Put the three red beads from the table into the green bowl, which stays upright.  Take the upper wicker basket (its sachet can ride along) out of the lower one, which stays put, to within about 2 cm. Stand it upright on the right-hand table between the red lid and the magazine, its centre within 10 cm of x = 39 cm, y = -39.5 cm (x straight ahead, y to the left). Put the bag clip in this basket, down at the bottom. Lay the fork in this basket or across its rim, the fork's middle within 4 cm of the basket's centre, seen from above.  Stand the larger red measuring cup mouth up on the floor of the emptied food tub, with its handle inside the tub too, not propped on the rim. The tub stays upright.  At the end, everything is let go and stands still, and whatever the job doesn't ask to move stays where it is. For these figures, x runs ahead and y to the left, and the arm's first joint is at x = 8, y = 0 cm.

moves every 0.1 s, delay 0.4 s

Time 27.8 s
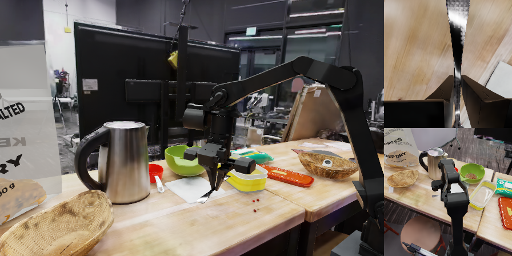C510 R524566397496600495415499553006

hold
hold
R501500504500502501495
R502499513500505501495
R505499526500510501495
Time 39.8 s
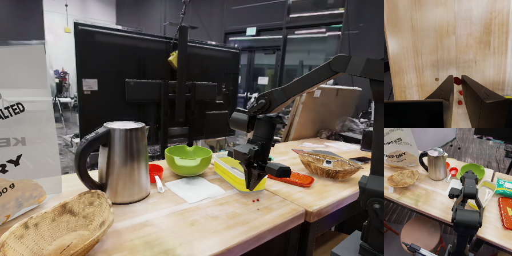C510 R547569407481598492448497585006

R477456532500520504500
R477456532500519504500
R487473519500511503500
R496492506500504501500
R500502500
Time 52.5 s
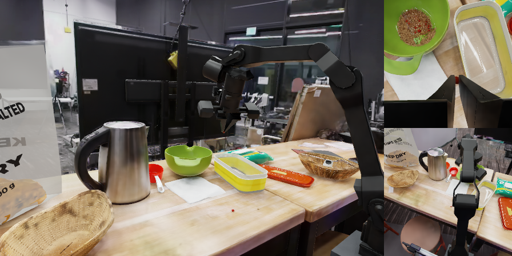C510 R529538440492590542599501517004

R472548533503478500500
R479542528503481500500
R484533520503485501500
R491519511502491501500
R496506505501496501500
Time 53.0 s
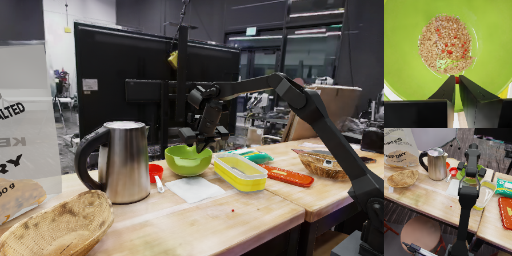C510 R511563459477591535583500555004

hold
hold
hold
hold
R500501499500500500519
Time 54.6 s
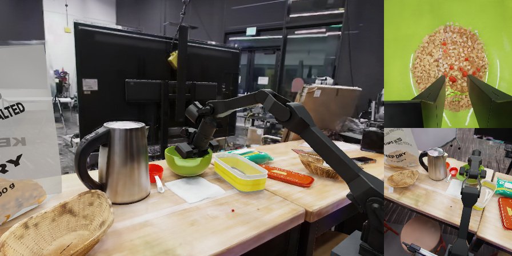C510 R506574465469590532572500569022

R523474468498496497500
R514484481498498499500
R505495493
hold
hold
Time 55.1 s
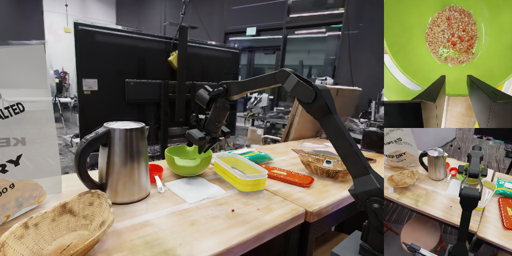C510 R516559453472591529569499572022

hold
hold
R500502497500499499500
R500506487499498498500
R501512474498496498500
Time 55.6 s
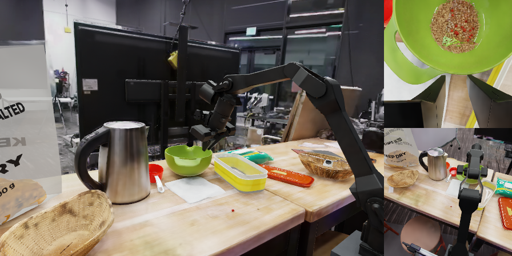C510 R518556449472592527568499573022

R502518461497495497500
R506523452496494495500
R511526445495493495500
R517528442495492494500
R522530442496492494500
R525529445496492494500
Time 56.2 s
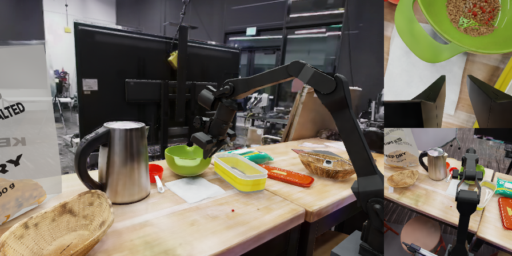C510 R519561437474594522563499577022

R527527450496493495500
R525522459497494496500
R521517469498495497500
R513510482499497498500
R506504493
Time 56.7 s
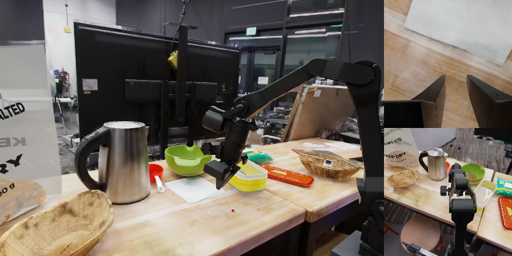C510 R529575409481597512552500585022

hold
hold
hold
hold
R498505500
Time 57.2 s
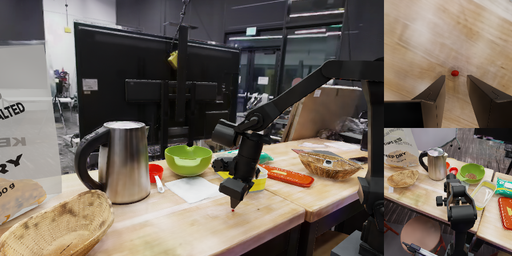C510 R536581398484598509547500588022

R498511501
R498510501
R500507500
R500504500
R500503500500500499484
R500501500500500499484
hold
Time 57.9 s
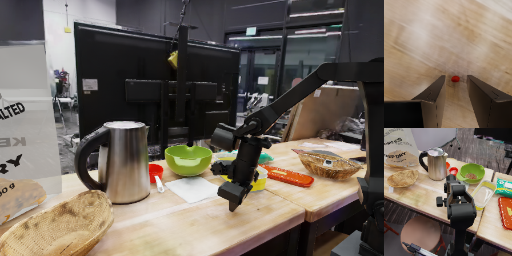C510 R536583398484598509547500588022

hold
hold
hold
R499481509501501501506
R498462518502502502500
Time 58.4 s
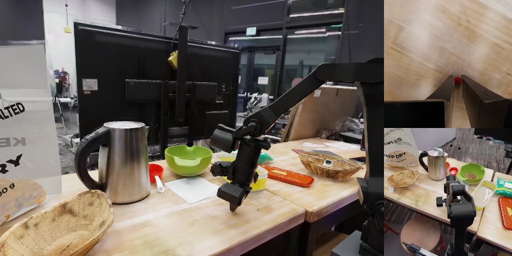C510 R536584398484598509547500588006

R494456531502504503500
R492462538502504503500
R490464541503504503500
R490465540503504503500
R490465540502505503500
R490465540502504504500
R490464540502504504500
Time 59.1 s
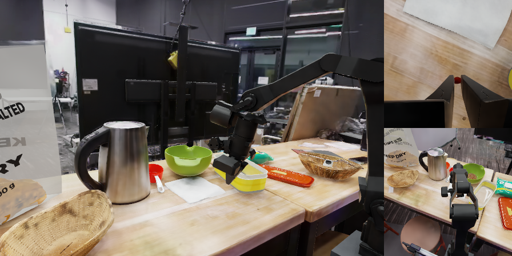C510 R533567412481597513552499585006

R490464540503504503500
R494479523501503501500
R498494507
hold
hold
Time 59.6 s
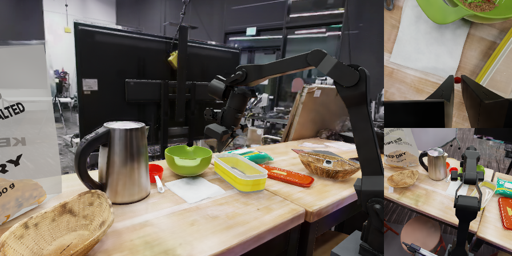C510 R528550432477595519559498581006

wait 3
R496503504501500501500
R486510516502502502500
R475522531502504503500
R468531543503506505500
R465540548504508506500
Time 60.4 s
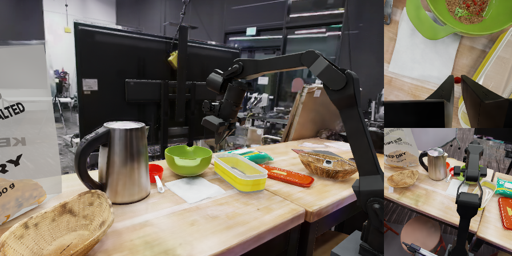C510 R526547436476595520560498580006

R466545548504508506500
R471544543504507505500
R478537533503505504500
R487524521502504503500
R496509509
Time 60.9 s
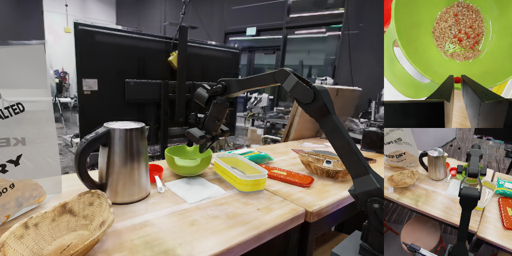C510 R513562454472592527567499574006

R500502502
hold
hold
hold
hold
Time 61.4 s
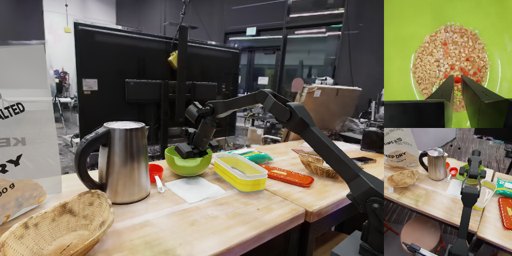C510 R505575465469590532572500569006

R500500500500500500517
R500501500500500500517
R501500500500500500510
hold
hold
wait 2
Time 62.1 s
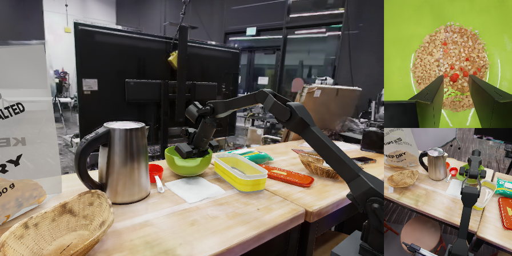C510 R505575465469590532572500569024

R501481489502500502500
R504462478504501504500
R495456468508501508516
R486461463512501511516
R482465461513502513517
R483464463513502513509
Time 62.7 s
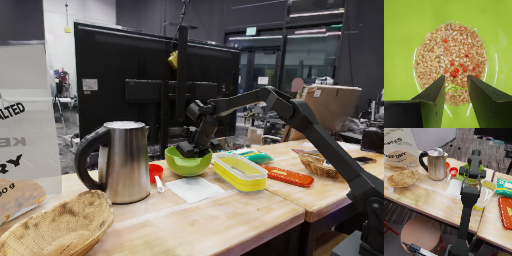C510 R506571463468589534572500569022

R483462463513502513517
R483463462513502513510
R490478477508501508506
R497494492502500503500
hold
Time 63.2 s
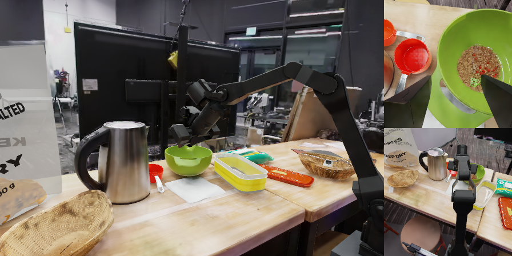C510 R499550445453572552574499567053

hold
hold
hold
hold
hold
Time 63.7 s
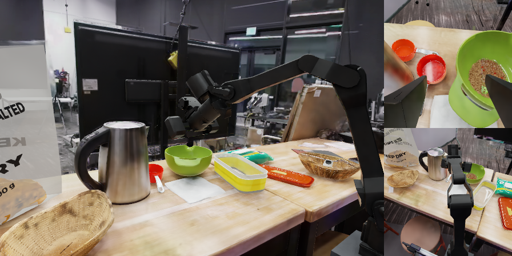C510 R495543438448562559575500566060

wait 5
R498503500
R493513497501501501500
R488525491503501502500
R485534486504500503500
R485541482504500503500
R489542479504501504500
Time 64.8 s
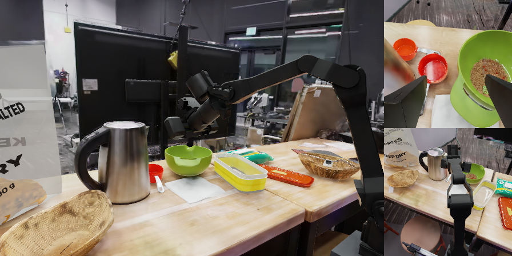C510 R495544437448561559575500566060

R492539477504501504500
R495534478503500504500
R499526483502500503500
R500515489
R501505496
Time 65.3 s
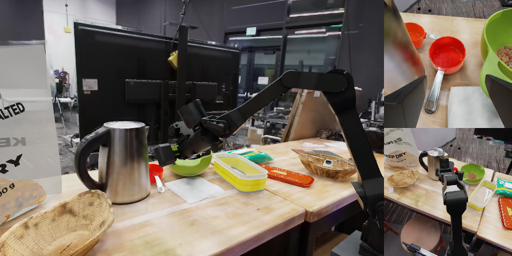C510 R489562429445554563575499566060

hold
hold
hold
hold
R497504502501500501500
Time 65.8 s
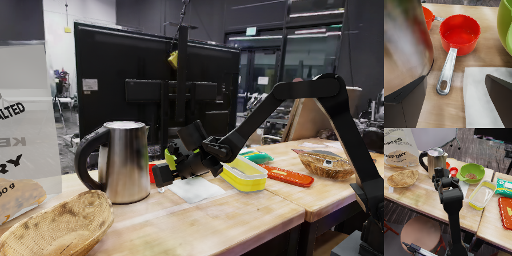C510 R488571423443551565575500566060

R495509505502500502500
R494513507
R494513507501500502500
R495508504
R495508504
R494510505
R494513505501500500500
R494514505
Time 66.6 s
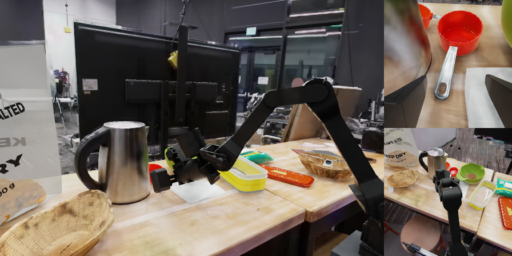C510 R486576426442548566576501565060

R496509504
R497505503
R497505501
R498503501500500501460
R499501501500500501460
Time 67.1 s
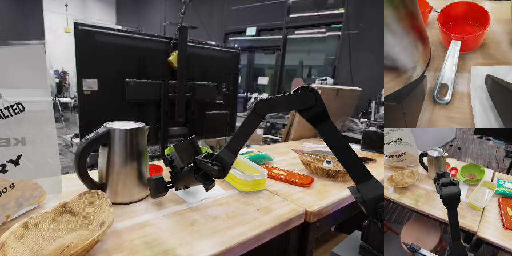C510 R484581428442547566576501565060

R500500500500500500460
R500500500500500500476
R500501500500500500484
R500501500500500500484
R500501499500500499484
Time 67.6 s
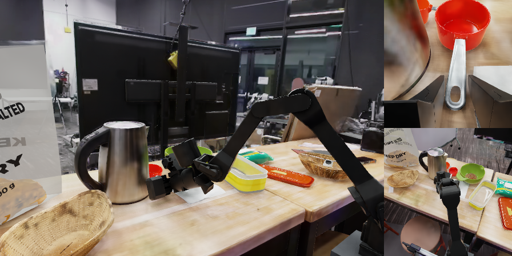C510 R483582428442547567576501565021

R505480498
R509461495
R514451493
R516450492
R521454492
R525456496499501499490
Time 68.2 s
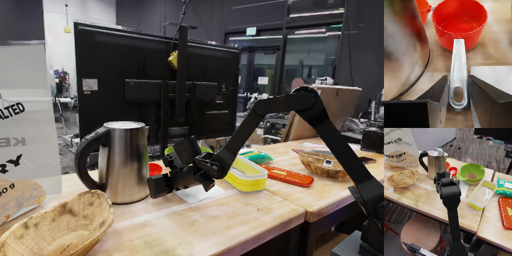C510 R484578428442548566576500565017

R533461505497503498490
R539469511495505497490
R542472514494506497490
R542471514495506497490
R524482507497504498490
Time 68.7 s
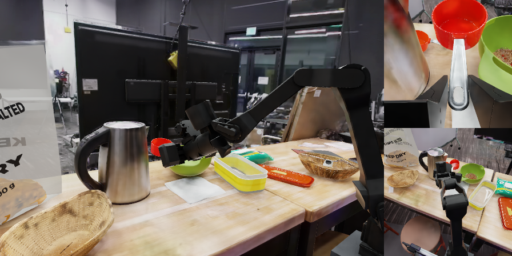C510 R494555425443548567576500565017

R507493502
R499498499
hold
hold
hold
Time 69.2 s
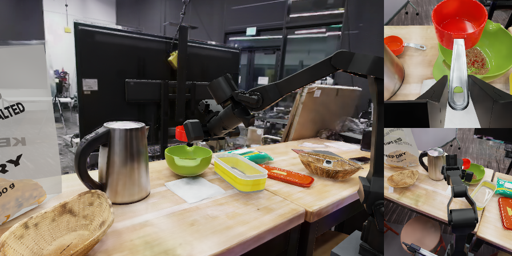C510 R510543430452556567582501558017

hold
R509503506499501499490
R532510521496504495490
R561519535492507490490
R581526538488509488490
R586526529486510489490
R575522517487509493490
R549514507491506496490
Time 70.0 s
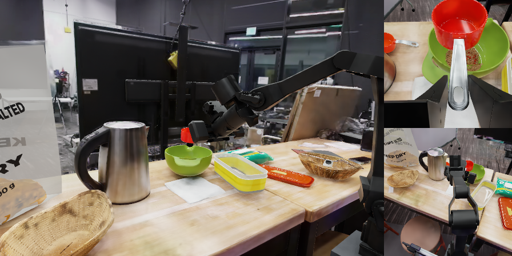C510 R519545435456561567584501554017

R519505502497502499490
R503500500
hold
hold
hold
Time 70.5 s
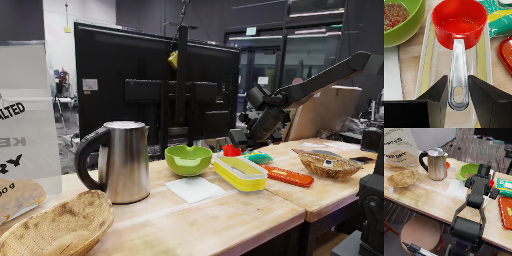C510 R552555445475577558591499542017

hold
R500507499
R500511500
R499514500
R500516500
R500516500
R500514500
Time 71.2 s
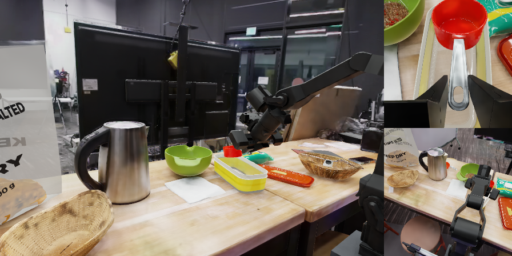C510 R552556445474577558591499542017

R500514500
R499514500
R500515501
R500516500
R500515500
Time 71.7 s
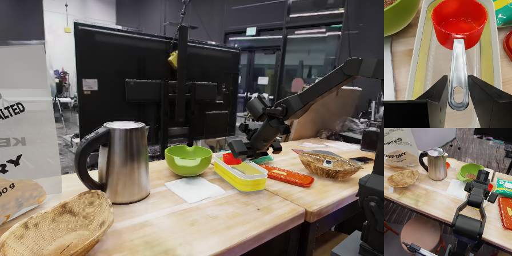C510 R552563445474577558591499542017

R499514500
R500509500
R500505501
R501503500499501500524
R500501500499501500524
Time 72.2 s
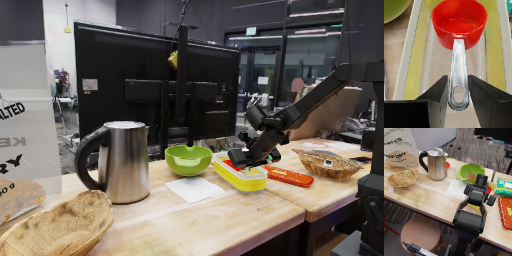C510 R552571445474577558591499542017

R500500500500500500521
hold
hold
hold
hold
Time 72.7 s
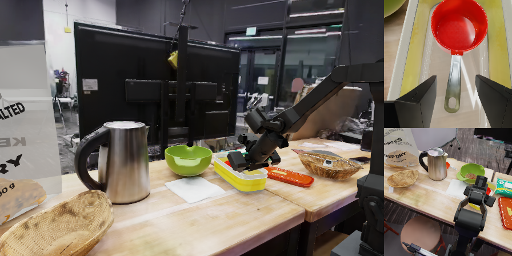C510 R552573445474577558591499542040

hold
R503483495
R504465489
R505456485500500500513
R506457483499500500513
R507457483500500500523
R507457482500500500515
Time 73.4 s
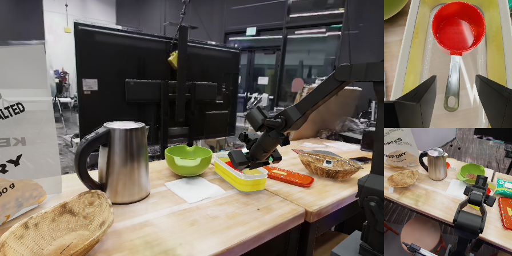C510 R553569444474577558591499542040

R507457482500500500524
R507457482500500500514
R505475490500501500508
R502492496
hold
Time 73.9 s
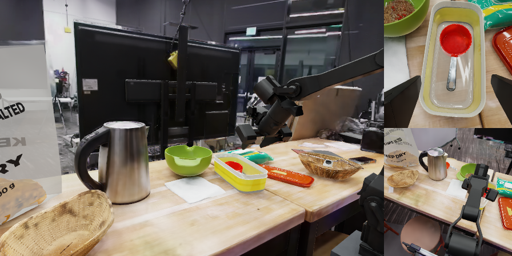C510 R556547436474578558591499542075

hold
hold
hold
hold
hold
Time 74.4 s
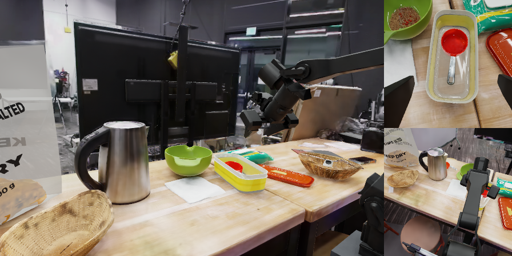C510 R557538432474577558591499542086

hold
hold
hold
hold
hold
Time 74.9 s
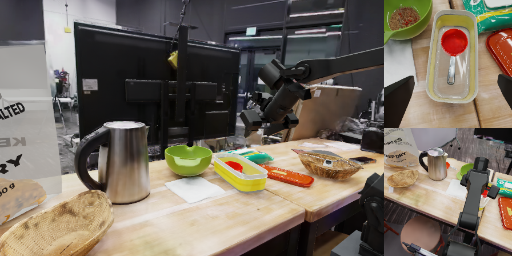C510 R557538432474577558591499542086

hold
hold
hold
hold
hold
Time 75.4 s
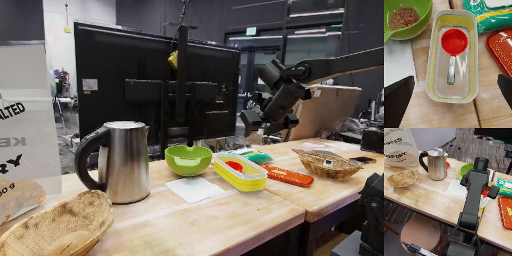C510 R557538432474577558591499542086

done
